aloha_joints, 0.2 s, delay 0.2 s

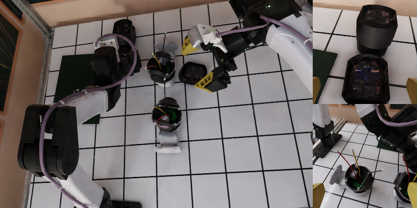R joints 30 124 125 -72 -65 -70, 331 49 256, -32 86 -40, 94 35 0, 90. L joints -3 105 50 20 -13 -10, 476 315 71, 81 18 -56, 22 -98 2, 91. Camera -10 -20 877, 36 22 -91, 8 -98 -20
[-0.050, 1.832, 0.881, 0.346, -0.222, -0.180, 0.98, 0.515, 2.168, 2.178, -1.263, -1.126, -1.225, 0.97]

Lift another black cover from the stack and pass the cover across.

[-0.042, 1.887, 0.894, 0.398, -0.182, -0.146, 0.99, 0.515, 2.168, 2.178, -1.263, -1.126, -1.225, 0.97]
